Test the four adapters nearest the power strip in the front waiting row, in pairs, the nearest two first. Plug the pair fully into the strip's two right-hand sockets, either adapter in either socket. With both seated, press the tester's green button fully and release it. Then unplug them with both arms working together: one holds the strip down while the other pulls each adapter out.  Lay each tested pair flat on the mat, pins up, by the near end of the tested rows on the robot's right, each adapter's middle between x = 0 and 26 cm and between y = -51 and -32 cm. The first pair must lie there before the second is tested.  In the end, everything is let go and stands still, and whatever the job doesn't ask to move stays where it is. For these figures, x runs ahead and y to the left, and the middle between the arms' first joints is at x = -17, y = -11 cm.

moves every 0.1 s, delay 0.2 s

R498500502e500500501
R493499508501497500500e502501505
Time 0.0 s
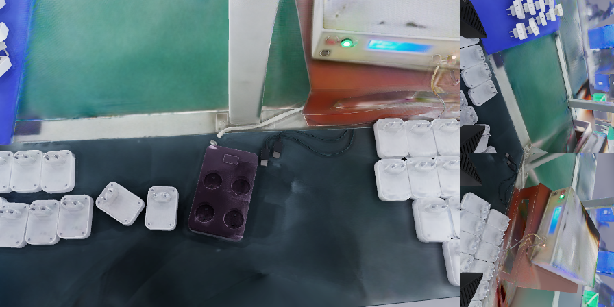C571 R614629281468558575592501539108e599641183 L391628275530557577593501463108e405634167

R485498516502494501500e504503511
R477496524504491502500e506504516
R468494530505488502500e507504521
R461493534505486501500e509504526
R453491537505484501500e511503531
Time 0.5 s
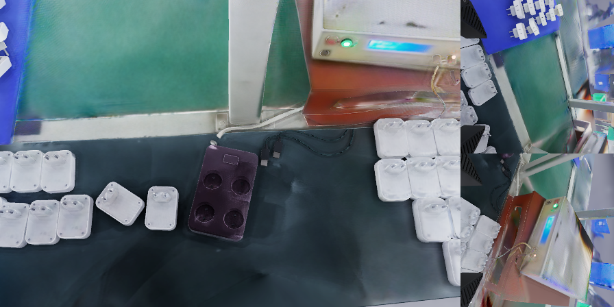C571 R607628288460555573588501547108e600642188 L391628275530557577593501463108e405634167

R445488537506482502500e511502535
R438486536506480501500e511500537
R433485532506479500500e512497539
R429485527506478499500e512495540
R427487521505478499500e511492541
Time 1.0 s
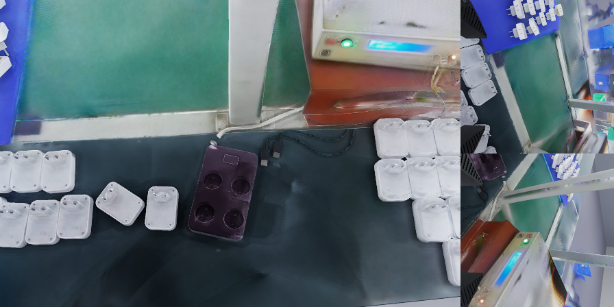C571 R579623305438547563570497571108e605643204 L391628275530557577593501463108e405634167

R425489515504478498500e511489541
R426492508503479497500e511486540
R429497501503480496500e511484538
R434502494502481495500e511482535
R440508489500482494500e511479534
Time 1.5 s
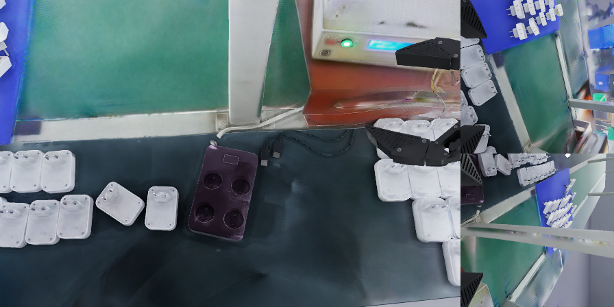C571 R542617312420545539539490591108e610638224 L391628275530557577593501463108e405634167

R447513487499484493500e510477532
R455518485498486492500e510476528
R463522483497488492500e509476524
R471525483496490492500e509477520
R479527484496492492500e509478516
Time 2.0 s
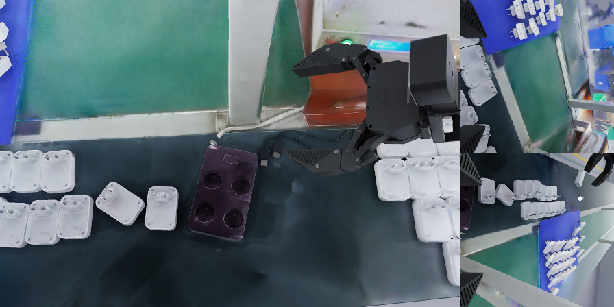C571 R515623305418554516511488599108e614627239 L391628275530557577593501463108e405634167

R486528485496494493500e509479512
R492528486495495493500e508480509
R497526488495497493500e507482508
R500523491496498494500e506484506
R501520493497499495500e506486504
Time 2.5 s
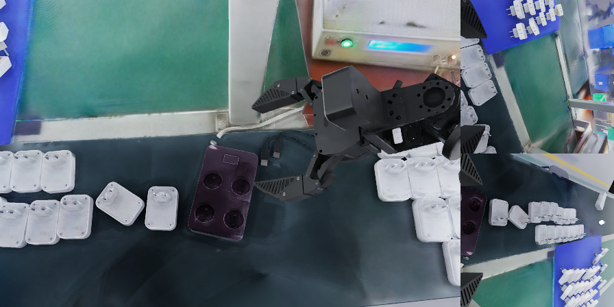C571 R506637297424565502498495600108e618617246 L391628275530557577593501463108e405634167

R503516495497500496500e505489502
R503511496498500497500e503492501
R502507498e502495500
R501503499e501498500
hold
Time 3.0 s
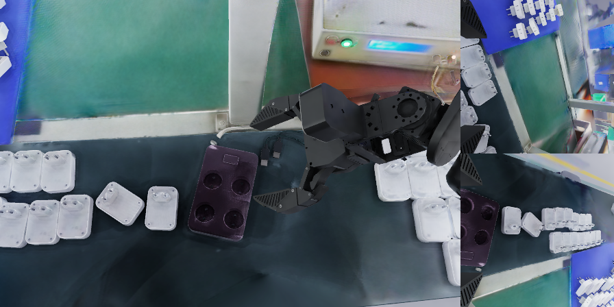C571 R507645294429570498497500600108e620611248 L391628275530557577593501463108e405634167

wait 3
L500500501e498499500
L501499504499502501500e494496502
L503497507499503503500e487491504
L505497511498505505500e481487506
L507496514497507506500e475482509
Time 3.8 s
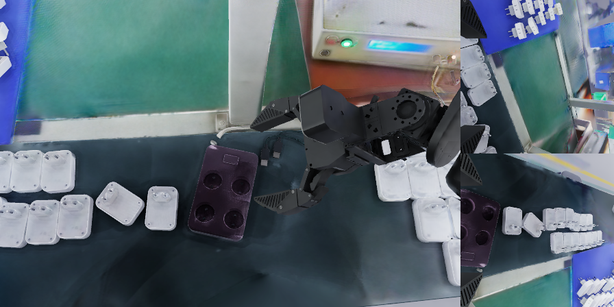C571 R507646294429571498497500600108e620611248 L391628276531557576593501462108e404634167

L510496518496508507500e471477513
L513497520496509508500e468473516
L517499522495510509500e467468520
L521501523494511509500e467464526
L526503524493513510500e468461532
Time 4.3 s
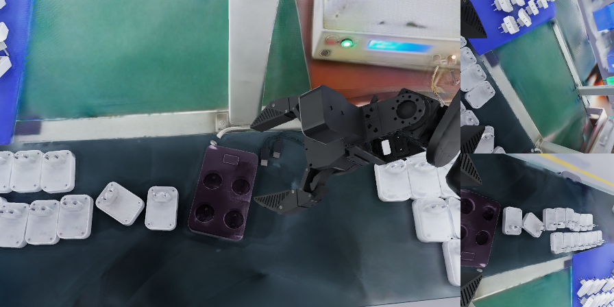C571 R507646294429571498497500600108e620611248 L396625286533565568586510449108e389622174

L529507523492513511500e470459537
L533511522492514511500e475457542
L537515520492515511500e480457546
L541519517491515511500e486457551
L543523513491515512500e492458556
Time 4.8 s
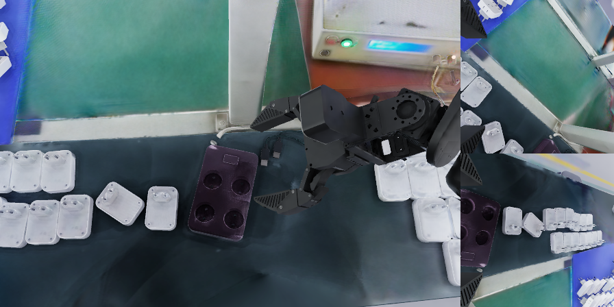C571 R507646294429571498497500600108e620611248 L411627298533579551568517429108e374601192

L544526508491515512500e499461558
L545529503490515512500e506464560
L545532500490515512500e513468561
L543534496491515511500e519471559
L540533492492514511500e524476555
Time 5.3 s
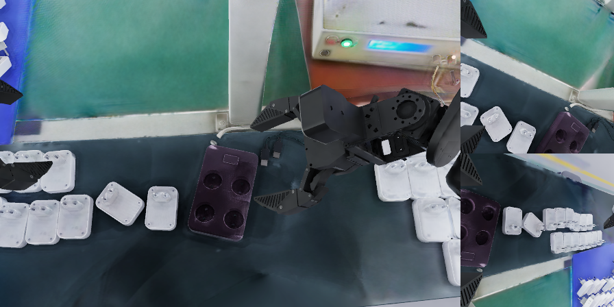C571 R507646294429571498497500600108e620611248 L431638304528591531545516412108e371582218

L538533488493514511500e529481553
L536533484493514510500e532486549
L532532481493513510500e534489544
L528530481494511509500e534493540
L525527481495510508500e533496534
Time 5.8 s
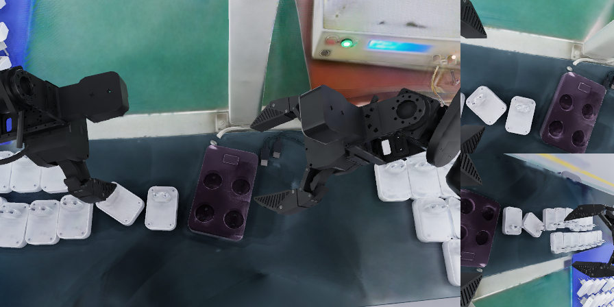C571 R507646294429571498497500600108e620611248 L454656300514599511516508402108e384570248

L520524482496509507500e530498528
L516520483497508506500e527499522
L512516486497507505500e522500517
L509512490498505503500e516501512
L505507494499502502500e509501506
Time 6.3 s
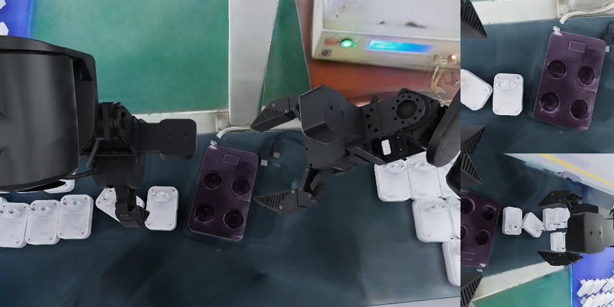C571 R507646294429571498497500600108e620611248 L466668291502600502498502400108e399568264

L502503497e504500503
hold
hold
hold
hold
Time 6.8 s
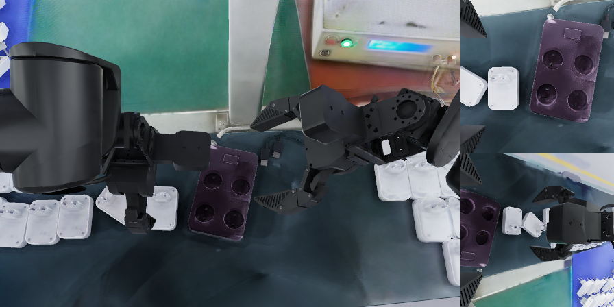C571 R507646294429571498497500600108e620611248 L468670289500600500495500400108e403568267

L500506501500500500460
L500512501500499500460
L499516500499499500460
L499516500499499500460
L499516501500499500461
L500516500500499500471
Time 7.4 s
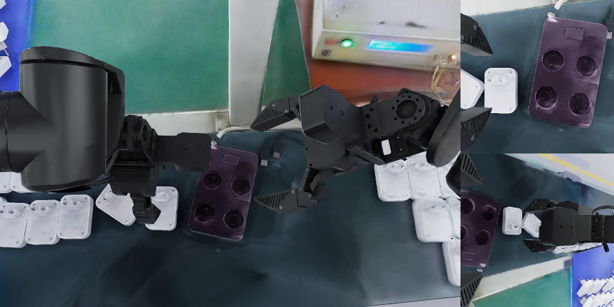C571 R507646294429571498497500600108e620611248 L468674290500600500496500400067e403571268

L500514500499500500484
L500514500499500500494
L500515499
L500516498
L500513499
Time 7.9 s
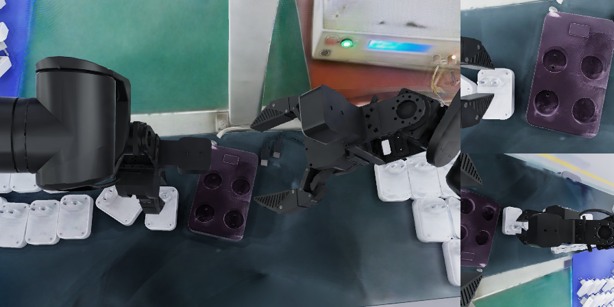C571 R507646294429571498497500600108e620611248 L468682291500600500497500400034e404575269

L500510499
L500509500
L500506499500500500468
L500503499500500500468
L500501499500500500477
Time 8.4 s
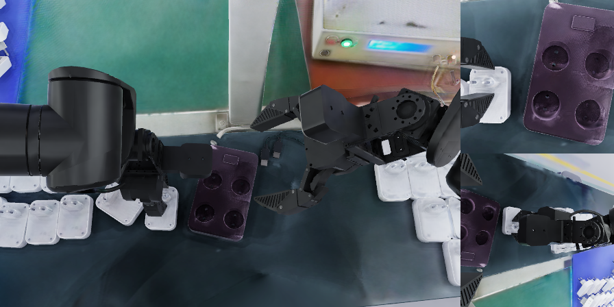C571 R507646294429571498497500600108e620611248 L468687291500600500497500400028e405578270

L500500500500500500487
L500500500500500500487
L500500500500500500487
L500494500
L500488500
L501484501
L501483502
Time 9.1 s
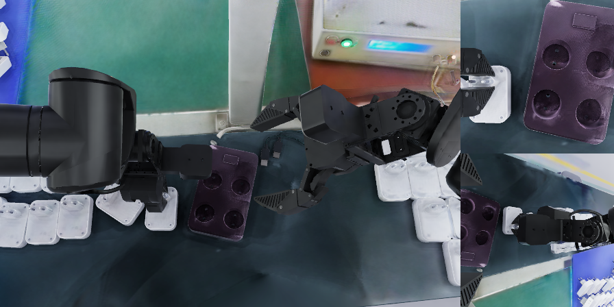C571 R507646294429571498497500600108e620611248 L468686290500600500497500400014e405578270

L500483501
L500483501
L500484501
L501486501
L500489501e500488498
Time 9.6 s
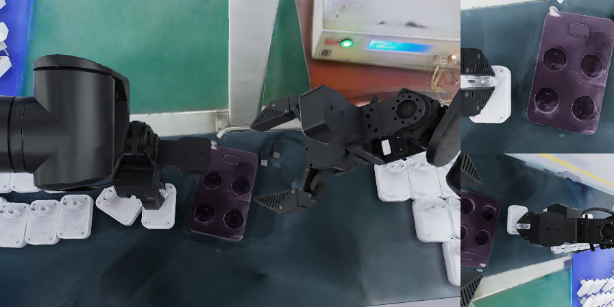C571 R507646294429571498497500600108e620611248 L468679290500600500497500400014e404573269

L500492501e501489498
L500496502
hold
hold
hold
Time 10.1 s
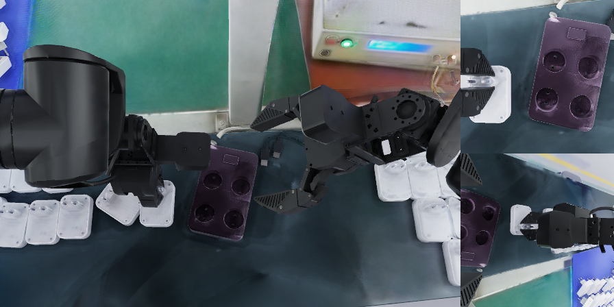C571 R507646294429571498497500600108e621611248 L468675290500600500497500400014e403570268

R495501500507497502494 L501496500497497494490
R491502501515494503494 L501494500494494489490
R490507496517492503495 L498493502494493488490
R491507495517492503500 L499493502494493488490
R491508495516492503500 L500493502493493488490
R490507496516492503500 L500494502493492488490
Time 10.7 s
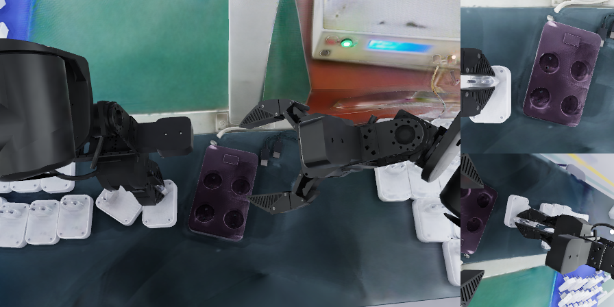C571 R504646295425566507489478597103e623611243 L469673290515599493504492400014e396572262

R490507497516492504500 L499495501493492488490
R491507498516493504500 L499495500493493487490
R492509498516493503500 L499495501493493487490
R491508497517493503500 L498495501492492488490
R491507498517493503500 L499495501492492488490
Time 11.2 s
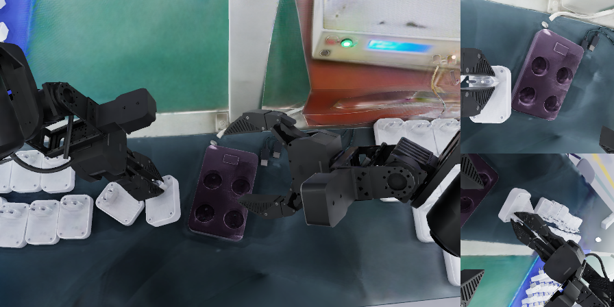C571 R498647295419556516479447582102e626611237 L469669291539591485513479403014e386577253

R490507498516492504500 L499495502493493488490
R489506499516492504500 L499495502493493487490
R490506499516493504500 L499495502493492487490
R489505499517493504500 L498495502493492488490
R490506499517493503500 L498495502493493488490
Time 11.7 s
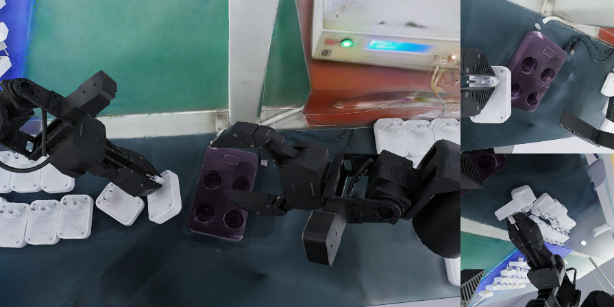C571 R493649294412543520475422557102e625615236 L469666292561577481518464409014e381582246

R489505499517493504500 L498495503492493488490
R489504500517492504500 L498496503492493488490
R489504500517492504500 L498496503493493488490
R489503501518493504500 L497496502493493488490
R489504500517493504500 L498496502493493487490
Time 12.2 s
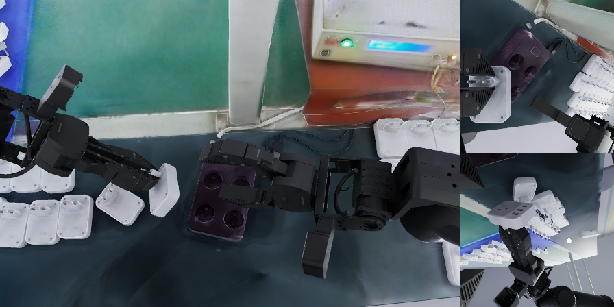C571 R489651293407531520476407529102e621620237 L469662293577561482519450415014e378587241

R489504500517493504500 L498496502492492487490
R489503501517493503500 L498497501492493488490
R489501500517492503500 L499496501493493488490
R489498500518492504500 L501495501493493488490
R489498501518493504500 L501495501492493488490
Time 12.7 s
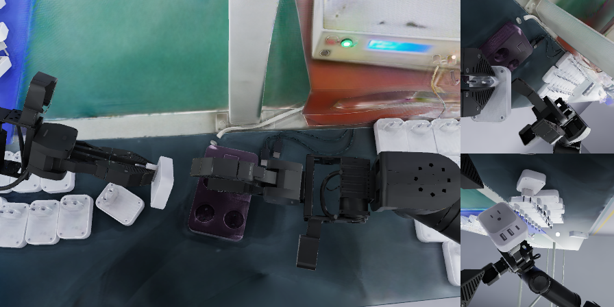C571 R483653293402516514483402491102e615625241 L469658295592536487515435425014e377592238

R490496500518493504500 L503495500492493488490
R491494499518492504500 L504495499493493488490
R491493500517492504500 L505495498493494488490
R491492500517493504500 L505495498492494488490
R490489501513495503500 L506494498494495491490
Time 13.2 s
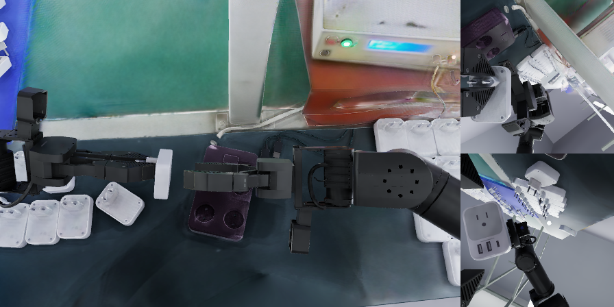C571 R479651293400505503494409458102e610627246 L471654296599513497508424435014e377596237

R489488500509496502500 L508493498496497494490
R492491500505498501500 L506493499498499496490
R494493500 L505494499
R494492500 L506493499
R495493499 L504494500
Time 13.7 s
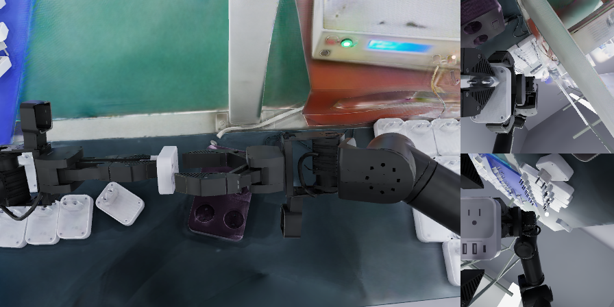C571 R475648293400501497501418443102e606628250 L473651295600500503502419441014e378598237

R497496499 L501496501
R498498499 L500498501
R498498499
R498498499
R499499499
hold
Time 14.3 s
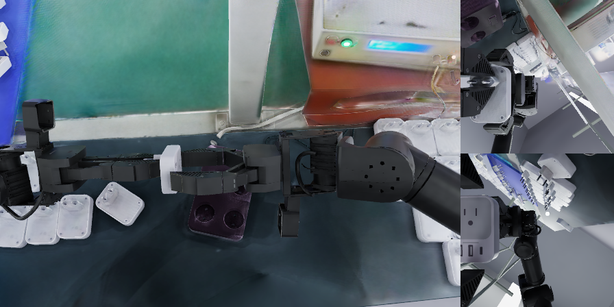C571 R474646293400501497501418443102e606628251 L475650295600500503502419441014e378598237

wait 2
R500499500500500500460
R500499500500500500460
R500500500500500500460
R500500500500500501460
R500500499500500501460
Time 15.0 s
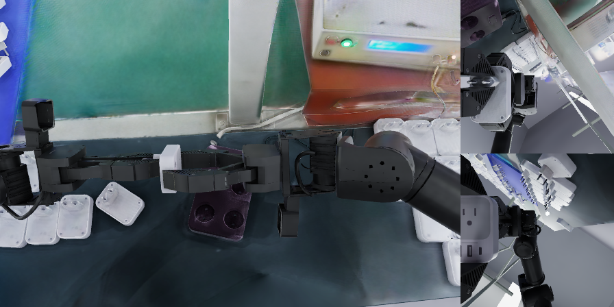C571 R474646293400501497501418443083e606628251 L475650295600500503501419441014e377598237

R500500499500500500460
R499499500500499500460
R499499500 L500500500500499500527
R500500499 L499500500500500500527
L499500499500500500523
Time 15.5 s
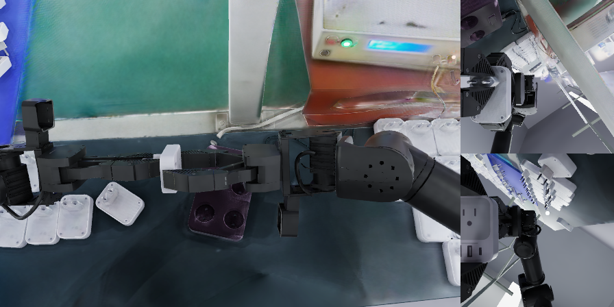C571 R474646293400500497502418443082e606628251 L475650296600500503501419441015e377598237

L499501499500500501510
R506501502 L494501499
R512502502 L488500500
R515504502499502496490 L485502500
R514506502497504492490 L485503499500500501500
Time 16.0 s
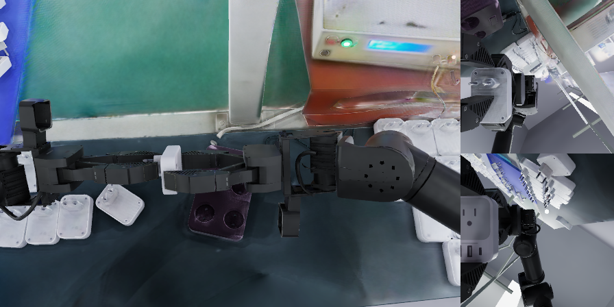C571 R475646292400500496502418443082e606627250 L473650295600500503502419441040e377598236

R513505501496505490490 L486505498500500506500
R513506501495505490490 L486506499500499511500
R512506501495505490490 L487505499500499512500
R512507502496505489490 L488504498500500511500
R512506501496504489490 L489504498501500511500
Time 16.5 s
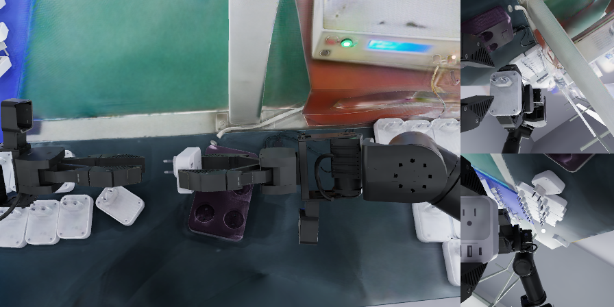C571 R481650293401516503485415449082e613622248 L466653294599511503511419442040e375595231

R512505501495504489490 L488505499501500512500
R512505502495505489490 L488505498500500511500
R512505502496505489490 L489504499500500511500
R512506501496505489490 L489505498500500512500
R512506501495505489490 L488504498501500511500
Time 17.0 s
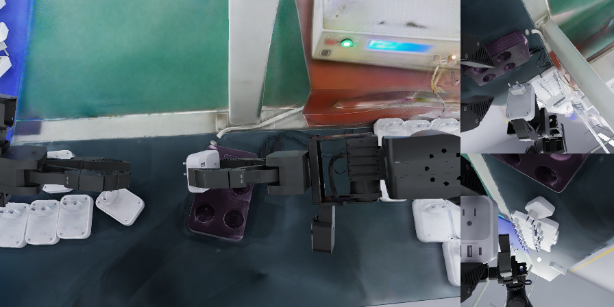C571 R487654294408537510462417459082e617617247 L460657293594533503528423443040e372592225

R511506502495505489490 L488505498501500511500
R511506502495505489490 L488506498500500512500
R511506502495505490490 L489504498500500511500
R511507502496504490490 L489504498501500511500
R511507502495505489490 L489506498501500512500
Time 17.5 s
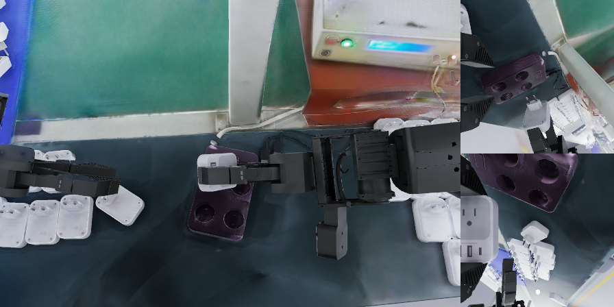C571 R493658295419557514442424471082e619614248 L453661292585553503545430444040e371590221

R509506501495505489490 L491505499500500512500
R506505500496504490490 L492505499500500511500
R505506501495505490490 L493505499501501511500
R504506501495505489490 L494505498500501511500
R502506500495504489490 L496504498500500511500
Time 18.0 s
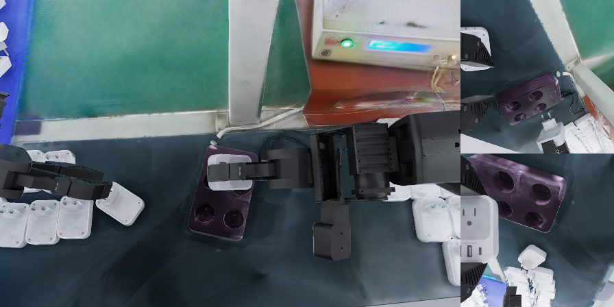C571 R499663296434573515425436483082e617613251 L447665291572570503559442444040e371588220

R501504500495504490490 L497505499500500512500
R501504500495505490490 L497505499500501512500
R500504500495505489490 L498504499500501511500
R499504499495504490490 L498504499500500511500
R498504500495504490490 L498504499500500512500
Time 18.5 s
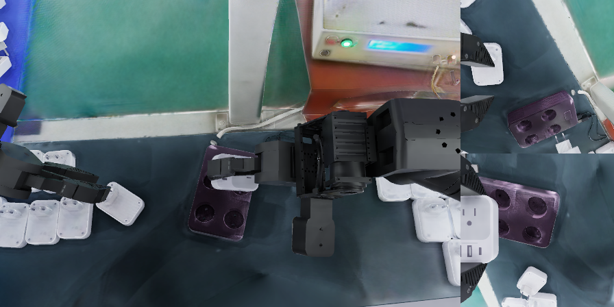C571 R502667296453587513412453496082e612614256 L445668290555584502571455445040e372586224

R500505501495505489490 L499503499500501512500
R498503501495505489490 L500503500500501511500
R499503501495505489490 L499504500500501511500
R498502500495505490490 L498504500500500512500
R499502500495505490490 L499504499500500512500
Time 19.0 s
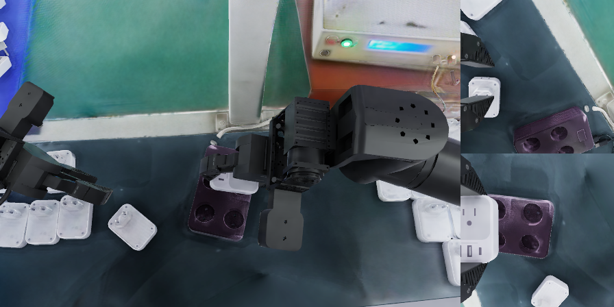C571 R502670296473596509404472508082e602616264 L444670290535594501579471445040e374584232

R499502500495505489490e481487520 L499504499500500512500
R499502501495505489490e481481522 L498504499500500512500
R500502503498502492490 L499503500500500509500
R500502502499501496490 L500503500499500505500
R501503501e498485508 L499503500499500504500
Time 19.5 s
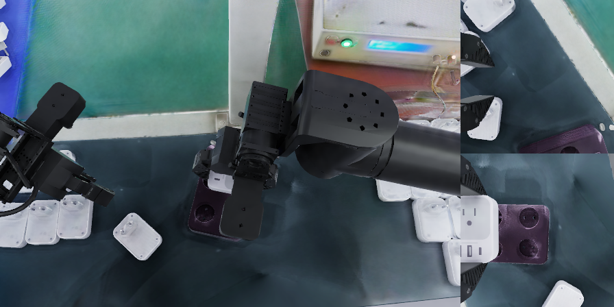C571 R502671295491600502402491518082e593613271 L443672290516599501583487446040e378581240

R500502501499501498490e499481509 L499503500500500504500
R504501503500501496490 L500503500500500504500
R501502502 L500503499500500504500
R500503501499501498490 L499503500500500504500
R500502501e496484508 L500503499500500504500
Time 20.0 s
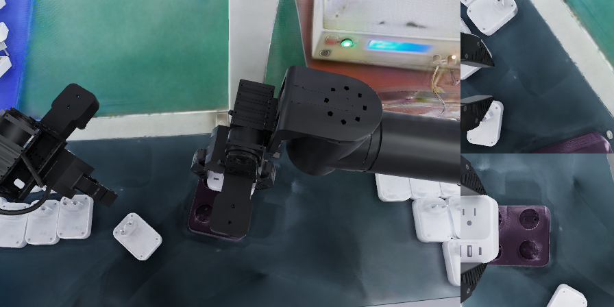C571 R502672296496600501402496519082e591608275 L443673290507600500584494446040e380579245

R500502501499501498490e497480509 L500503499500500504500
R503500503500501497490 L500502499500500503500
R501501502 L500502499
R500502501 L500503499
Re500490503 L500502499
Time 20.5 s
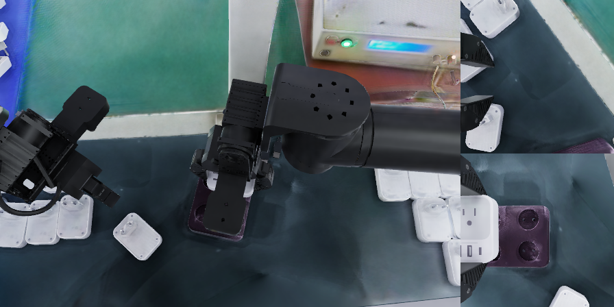C571 R502673295500600499402500521082e589603278 L442674290500600501584500446040e383578248

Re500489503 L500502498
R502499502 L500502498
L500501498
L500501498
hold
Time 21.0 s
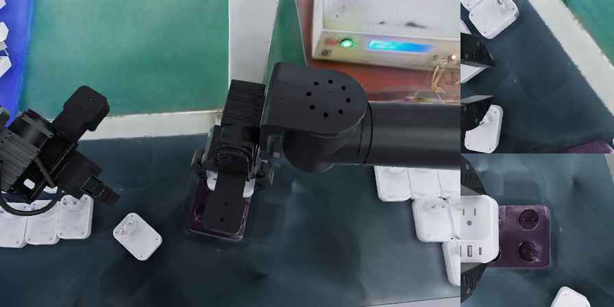C571 R502674296500600499402500521082e589600278 L442675290500600501584500446040e383578248

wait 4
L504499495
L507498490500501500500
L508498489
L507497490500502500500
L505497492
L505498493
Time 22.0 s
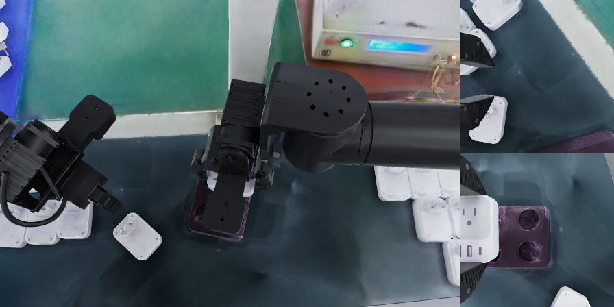C571 R502674296500600499402500521082e589600278 L445674286500600500583500445040e382578248

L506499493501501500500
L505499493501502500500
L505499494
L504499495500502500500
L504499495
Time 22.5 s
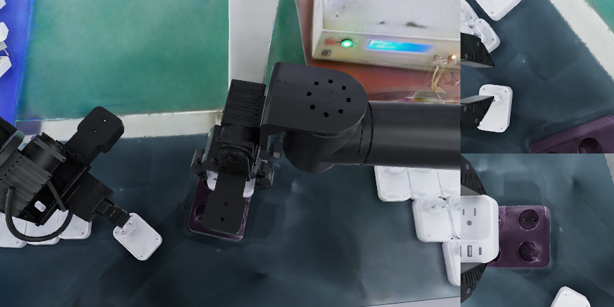C571 R502674296500600499402500521082e589600278 L448674282500600500582500443040e382578247

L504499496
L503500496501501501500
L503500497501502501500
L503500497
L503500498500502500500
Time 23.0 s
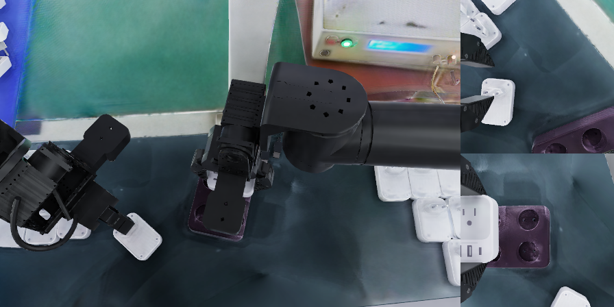C571 R502674296500600499402500521082e589600278 L450674279500600500581500441040e382578248

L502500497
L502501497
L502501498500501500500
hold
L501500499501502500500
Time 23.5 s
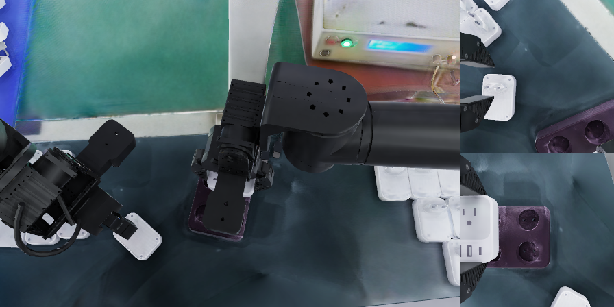C571 R502674296500600499402500521082e589600278 L451674277500600500579500439040e383578248

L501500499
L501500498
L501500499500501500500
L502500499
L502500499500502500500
